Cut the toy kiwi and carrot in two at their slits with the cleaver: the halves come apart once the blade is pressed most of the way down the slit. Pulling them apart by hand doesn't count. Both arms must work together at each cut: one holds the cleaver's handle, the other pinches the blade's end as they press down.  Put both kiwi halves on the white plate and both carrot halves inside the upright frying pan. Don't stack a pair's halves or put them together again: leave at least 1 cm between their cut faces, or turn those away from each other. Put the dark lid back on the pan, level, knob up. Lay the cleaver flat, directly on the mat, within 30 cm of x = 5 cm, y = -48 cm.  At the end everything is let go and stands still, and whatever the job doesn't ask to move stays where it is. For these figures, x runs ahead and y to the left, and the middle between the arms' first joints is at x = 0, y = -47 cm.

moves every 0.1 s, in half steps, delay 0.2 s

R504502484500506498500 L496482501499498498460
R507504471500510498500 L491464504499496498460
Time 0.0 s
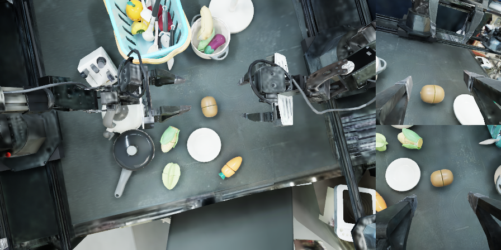C587 R531645272432573493493504600069 L501645277598516510515469406070

R516502424499522494500 L469428511492488500466
R522502390500534492500 L450406513483482504484
R531504359500544490500 L423408521468472515494
R534504348500548490500 L406426523457466525500
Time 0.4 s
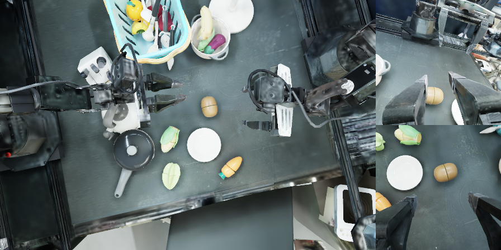C587 R534648263436577503510504599069 L496636279597519516522464409024

R539508345499552487500 L391450526442460536500
R541508343497554487500 L385466526433456540500
R539506353497550487500 L386472531426452542500
R537504361497548487500 L387476535425448546500
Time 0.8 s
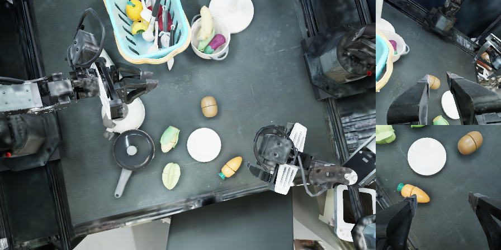C587 R539651240445581520538502593069 L480627283588540526546446429023

R526496399497534493500 L392482532421446549500
R518490434497522497500 L395488528416444550500
R508484465496510499500 L400492524413446553500
R504482482 L406496523411446555500
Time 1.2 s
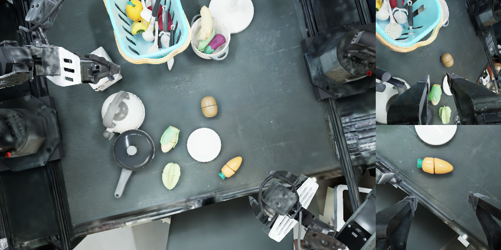C587 R545654219459585534560498580069 L460625288562575522578441480023

R500480492 L417500519413452553500
R499480494 L424504517414456550500
R499482494 L446504512432468537500
R499482494 L463500510451478525500
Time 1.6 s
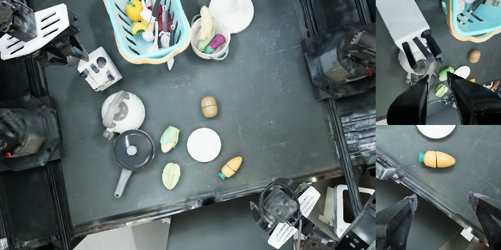C587 R546654217461585535563497578069 L441627292526595484591481538023

R499486496 L485496505474492512500
R500486498 L497494505491496504500
R500488500 L501494504
R500492500 L501494504
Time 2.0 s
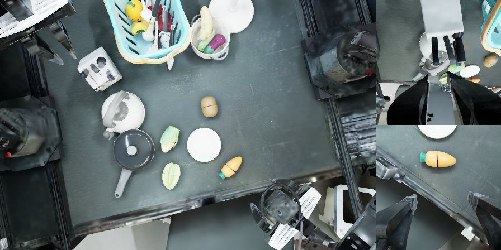C587 R546654216460585534563498578069 L436628292518592467588500548023

L501494504
L501494504
L501496504
hold
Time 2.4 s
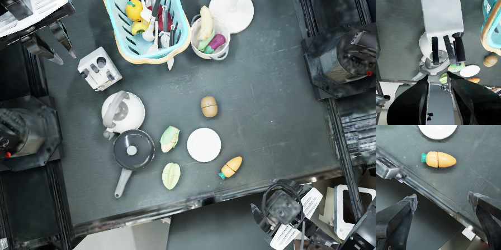C587 R546652216460585534563499578069 L436627293518592466588500548023

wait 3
L500506498
L503510497
L504526491498498501500
L506540485498496501500
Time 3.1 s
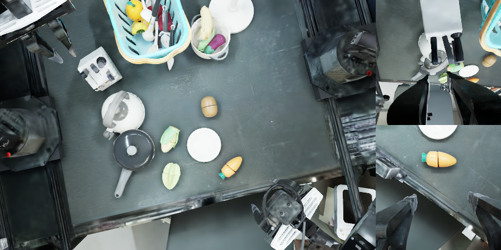C587 R546652216460585533563499578069 L436627293519592467587499549023

L505548481
L507548479
L507546477
L508546475
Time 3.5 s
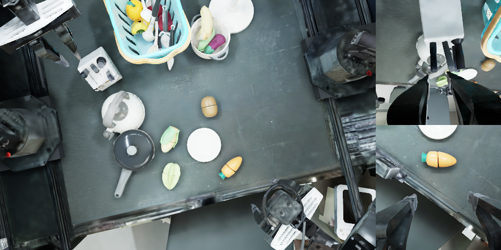C587 R546652216460585533563499578069 L437633292520592467586500552023

L508544475
L507542477
L505534481
L502526482
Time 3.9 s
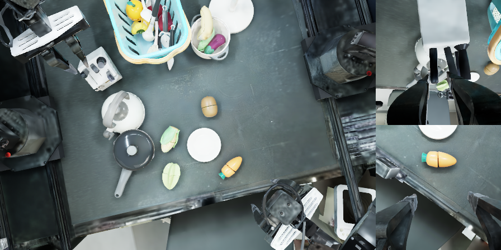C587 R546652216460585533563499578069 L439640290520592467586500552023

L499516485
L501512488
L500508490
L498508489
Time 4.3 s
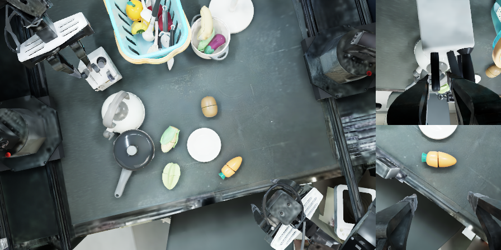C587 R546652216460585533563499578069 L439642289520592467585500552023

L499508487
L498508489
L500504492
L499502496
hold
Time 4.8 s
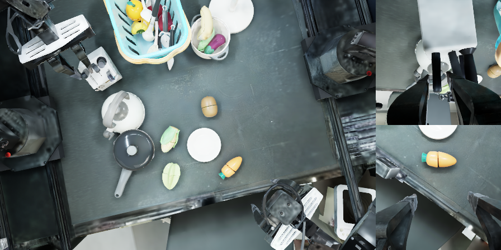C587 R546652216460585533563499578069 L439643288519592467586500551023

hold
hold
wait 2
L500500500500500500477
L502500500500500500477
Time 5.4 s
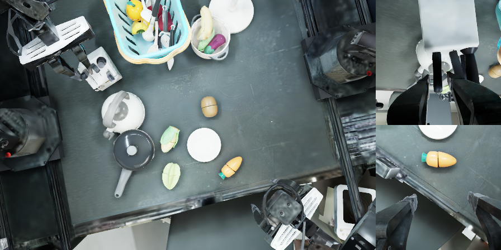C587 R546652216460585533563499578069 L439643288519592466586501551023

L502500500500500500489
L500500500500500500489
L502500500500500500489
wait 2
L500496498
L503494497
L508482492
L511470486
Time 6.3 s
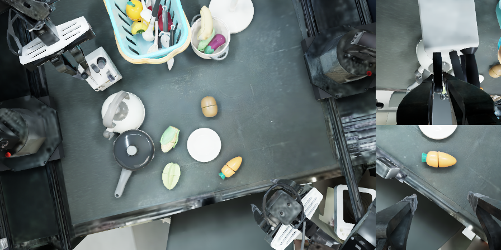C587 R546652216460585533563499578069 L439643287519592466586501551012

L517452479
L522440476
L524436475
L524434475
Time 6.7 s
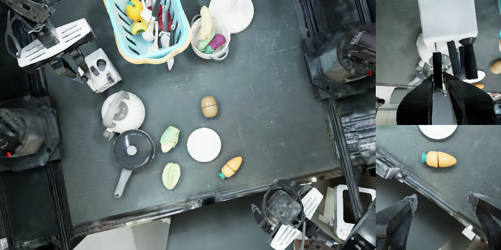C587 R546652216460585533563499578069 L441638284518592465586503550011

L525434473
L523432473
L522434474
L522436476
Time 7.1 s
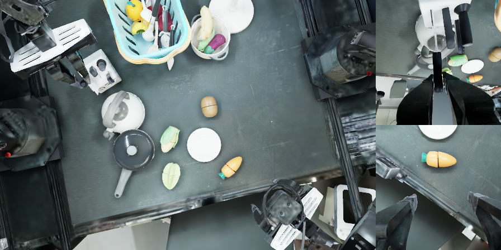C587 R546652216460585533563499578069 L445629279517592465587503550011

L517450481
L511462486
L507476496
L504482501
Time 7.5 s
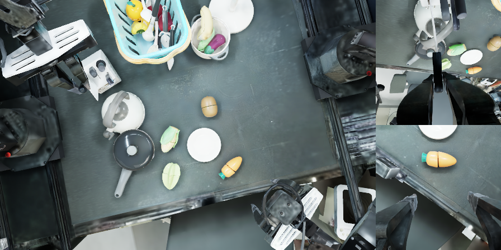C587 R546652216460585533563499578069 L448621275517592465587503550011

L503488503
L503490503
L501490502
L503490503
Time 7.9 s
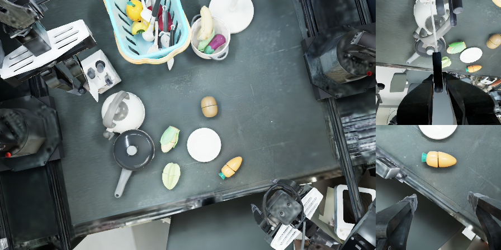C587 R546652216460585533563499578069 L448620274517592465587502549011

L501492502
L500496502
hold
hold
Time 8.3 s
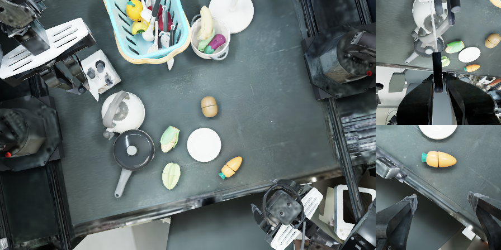C587 R546652216460585533563499578069 L449619274518592466587501550011

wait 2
L503486497
L505472495
L520456484506514493490
L535446473509528488490
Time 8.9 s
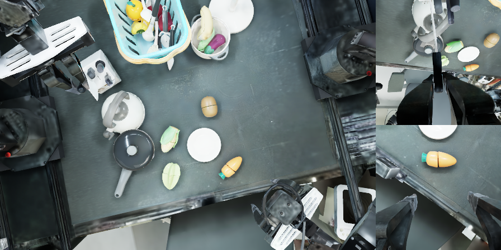C587 R546652216460585533563499578069 L449616274519592466586501551011

L561458461517556479490
L576476456525578471490
L591494454531594464490
L595504455533598463490
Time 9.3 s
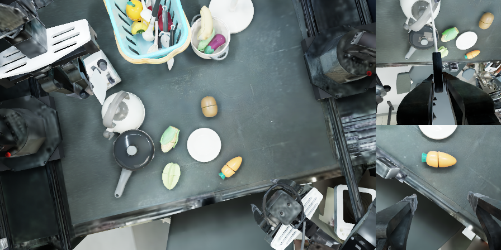C587 R546652216460585533563499578069 L456608269521593469595489530011

L599510456534598461490
L599514456534598461490
L599518456534596461490
L599520454534598461490
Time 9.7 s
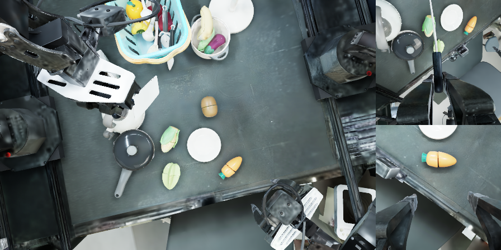C587 R546652216460585533563499578069 L472609261525593474588467466011

L599528454534598461490
L599534456532596460490
L597544455532594460490
L597552455532594460490
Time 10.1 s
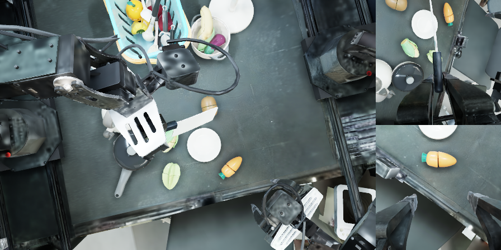C587 R546652216460585533563499578069 L491614252532591475533464412011

L593568454530590460490
L589580455528586461490
L577600461524576467490
L568618465521566472490
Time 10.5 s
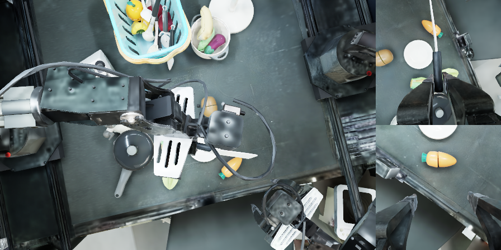C587 R546652216460585533563499578069 L508626244538588472470483406011

R498504501 L547632474515548481490
R498504501 L534636479510534486490
R490518508 L518606486506520491490
R485532513 L508576492503510495490
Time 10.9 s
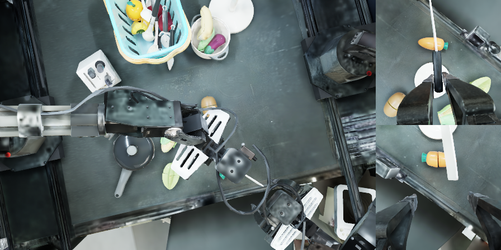C587 R546652216460585533563499578069 L517645240540586468440498420011

R477548519 L501540494
R469558526 L499516496
R472552522 L497504497
R481546520504500499500 L497502497
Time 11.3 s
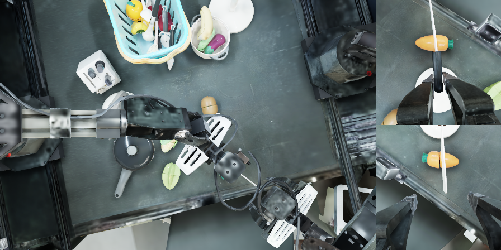C587 R544656217459586532562500579069 L519658239540586467435501424011

R490532514 L497502497
R495524511 L497500497
R496518509
R496518509 L500496500
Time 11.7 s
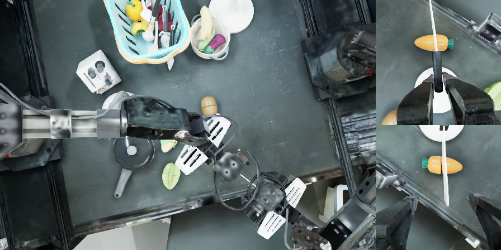C587 R541661219459586531562501579069 L519658239540586467435501424011

R496518507 L500494502
R496518507 L501494502
R496512507 L500496502
R497506503 L500496500
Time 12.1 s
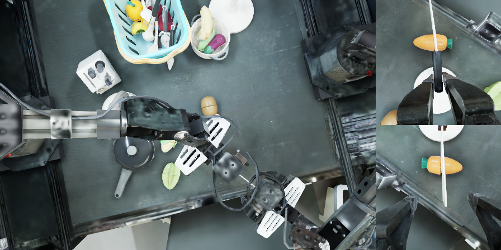C587 R541662219459585532562500579069 L519659238540586467435501424011

L500496500
L502494500
L502494500
L501494502
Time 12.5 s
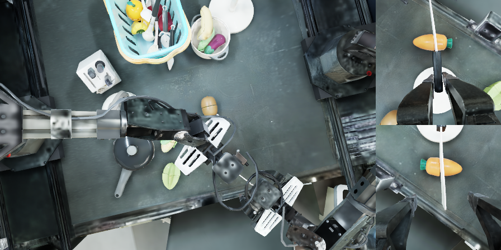C587 R541663220460585533562499578069 L519659238540586467435501424011

L502496500
hold
hold
hold
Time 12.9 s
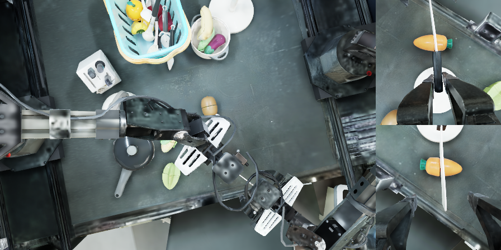C587 R541663220460585533562499578069 L519658238540586467435501424011

R500502500500500502460 L500500498
R500504500500500502460 L500504500
R500508500500498500460 L500510498
R500514502500498500464 L500512500
R501514502500500500477 L500514500
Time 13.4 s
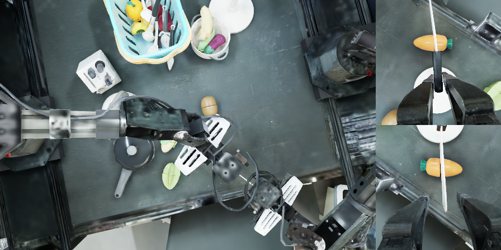C587 R540663220459585533562500578030 L519658238540585467435502424011

R502512500500500500494 L498516500
R502508500 L500514502
R500506500 L500514502
R502504500 L500514502
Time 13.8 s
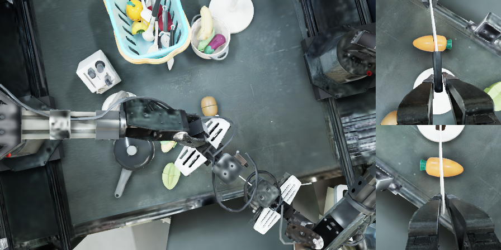C587 R540665220459585533562500579002 L519659238540585467434502425011

R502504500 L501512502
L501512502
L501510502
L500508502
L500506502
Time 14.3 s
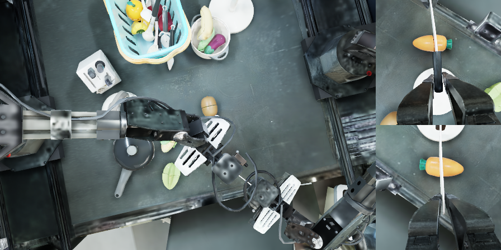C587 R541666220459585533562499579002 L519659238540585467434502425011

L500504502
L500504502
L500504502
L500504502
L498504501
L498504501
L498504501
L498504501
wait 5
R500502502 L498504501
R500504500 L500506502
R500506500 L500508500
R500508498 L500510500
R500512500 L500510500
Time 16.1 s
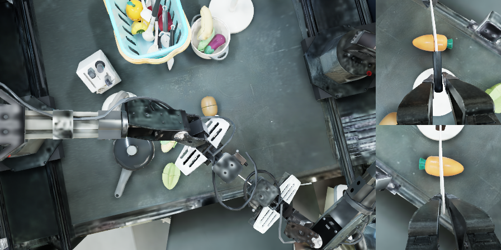C587 R541666220459585533562500579002 L519661238540585467435501424011

R500514498 L502512500
R500518500 L500514500
R500518500 L500516500
R500518500 L500514500
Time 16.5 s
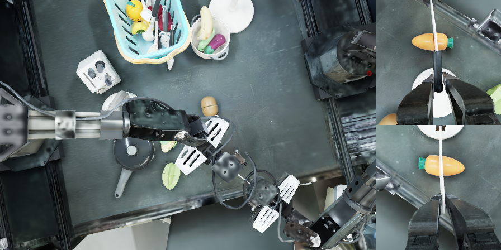C587 R541668220459585533562500579002 L519662238540585467435501424011

R500518500 L500516500
R502520500 L500518500
R502522500 L502518500
R502526500 L500522500
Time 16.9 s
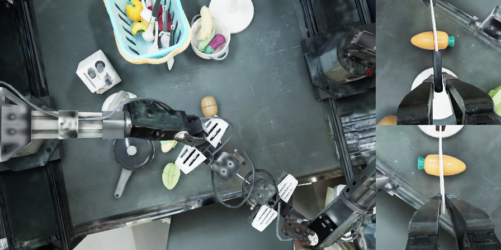C587 R541669220459585533562500578002 L519664238540585467435502424011

R500500500500500500499 L500500500
L500500500
R500496500 L500496500
L502494499
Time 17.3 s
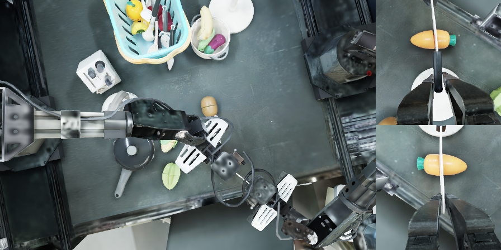C587 R540670220458585533562500578002 L519665238540585467435501424011

L502494499
R502500499 L502496499
R502504499 L502498499
R502510499 L502504499
R502514499 L503508497
R500514498 L502508499
R500518498 L502510499
R502522500 L502512499
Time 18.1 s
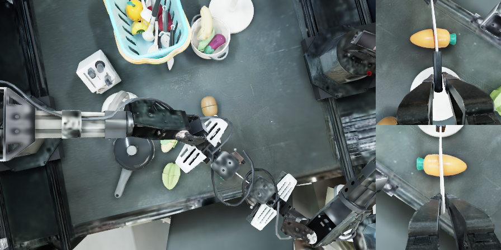C587 R540671220458585533562500578002 L519666239540586467435501424011

R502518500 L502510499
R500518500 L502506499
R500518498 L500506498
R500514500
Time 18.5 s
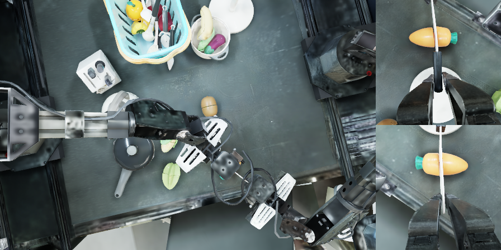C587 R540672220458585533562500578002 L519668239540586467435501424011

R502512500
R502510500
R500510500
R502510500
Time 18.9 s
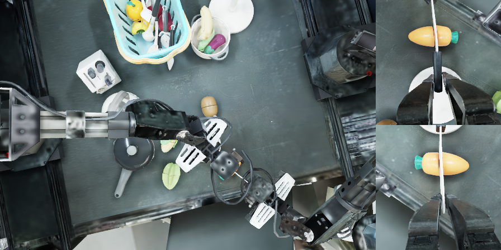C587 R540673220458585533562500578002 L519669239540586467435501424011

R500508502
R502506500 L502498500
R502506500 L504494499
R502504500 L502494499
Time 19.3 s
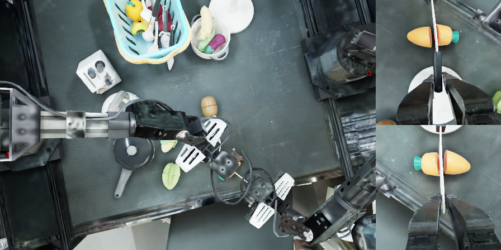C587 R540674220458584533562500578002 L519669239540586467435501424011

R502504500 L502494499
R502504499 L502494499
L502494499
L502494499
L502494499
L502494499
L502494499
L502494499
hold
L502496499
hold
L502496499
L502496499
L502496500
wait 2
R500498500500500500540 L502496500
R500498500500500500540
R500498500500500500540
R500498502500500502534 L498504501
R498496501500500502521 L496504499
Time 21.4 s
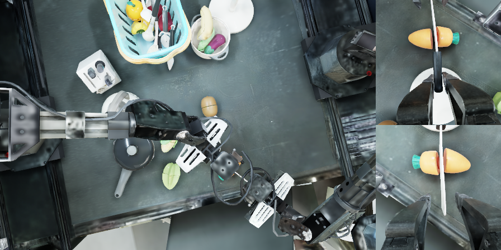C587 R541675220459585533563500578039 L519669238540585467435502424011

R498498500502498500509
R500498500
hold
hold
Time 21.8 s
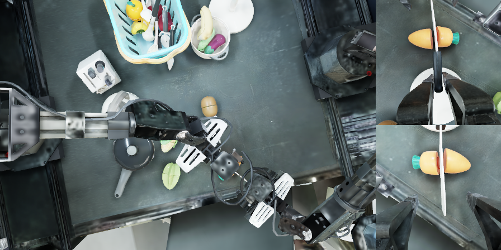C587 R540675220458585533563500578066 L519669238540585467435502424011

R498488500 L500494502
R498480500 L498486500
R499458498 L498462501
R499436496 L500442500
R496422509494492501500 L497432514499492498490
R495422528492484500500 L491434522499484498490
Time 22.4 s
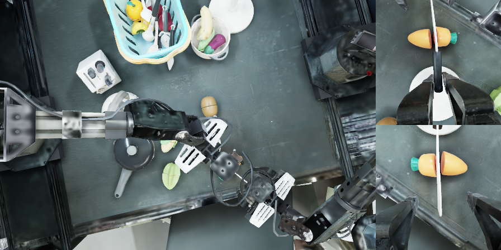C587 R541671221459584535562498579066 L518664238540586467434501425011

R493442562493472496500 L479452544500468498490
R487460589493462494500 L466474564500456502490
R479474606494456492500 L461490577500450502490
R478484612494454492500 L459498579500448502490
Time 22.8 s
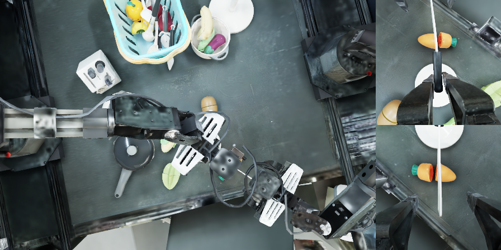C587 R540661229456586525547498588066 L516654243546585473447501415011

R475492613494452492500 L457504576500448502490
R475496613494454492500 L458508574501450502490
R474500611496456493500 L460512575502452500490
R472502609496458493500 L460514575502452500490
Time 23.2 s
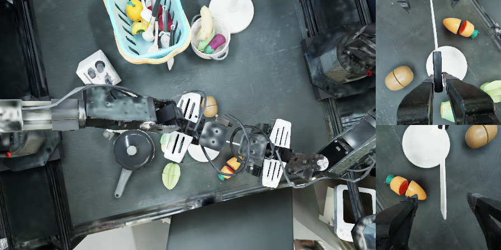C587 R537659247455589511520498598066 L510652254551585486474500404011

R471508604496460493500 L460516573501454502490
R469510597496464493500 L461520569501458502490
R475512572493476494500 L471520553501470502490
R482512549493486496500 L478520540501478502490
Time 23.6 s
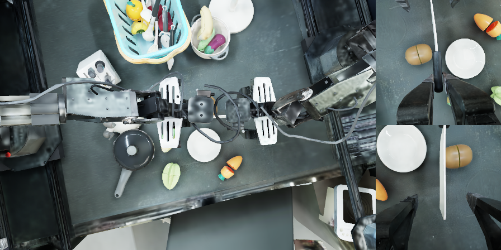C587 R531659266459591498488497599066 L504652265553585501504499400011

R491508520494496499500 L484518523501488502490
R495504505 L490516514501494502490
R499502498 L494512509
R499502498 L494512509
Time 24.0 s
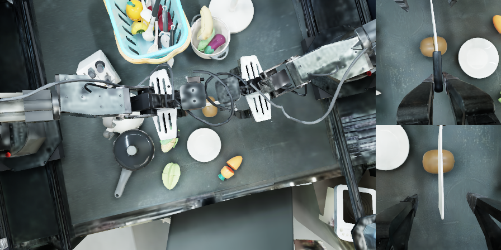C587 R528660275461592492479499598066 L501653271553584508516500401011

L494512507
L494514507
L496510507
L499510506
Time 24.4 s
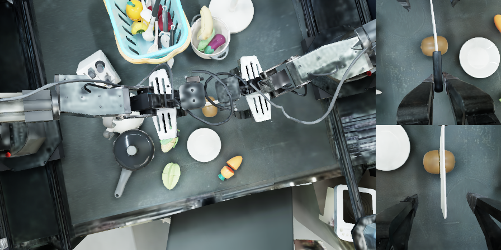C587 R528660275461592492479500598066 L500654271553585508516500401011

L500508502
L500508500
L498508500
L498504500
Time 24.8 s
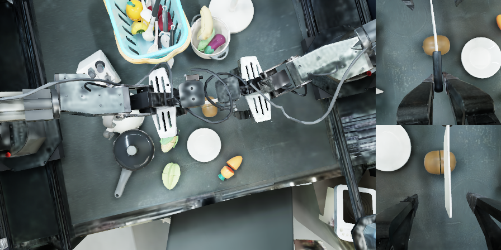C587 R528660275461592491479500598066 L500654272553585509517500401011

L500504500
hold
hold
hold
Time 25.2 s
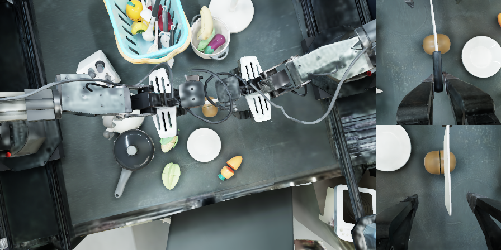C587 R528660275461592491479500598066 L500655272552585509517500401011

hold
R500504500500500500460 L500502498
R500506500500500500460 L501504496
R500512500500500500460 L502512492
R500516500500500500468 L500518490
